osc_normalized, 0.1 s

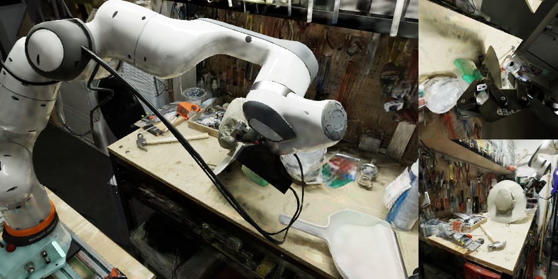R 447 -380 216, 32 69 -65, -36 73 59, 56. Camera -127 -695 693, 65 49 -58, 60 -80 0

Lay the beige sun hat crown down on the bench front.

[-0.004, -0.001, 0.000, -0.004, -0.004, 0.004, 0.66]
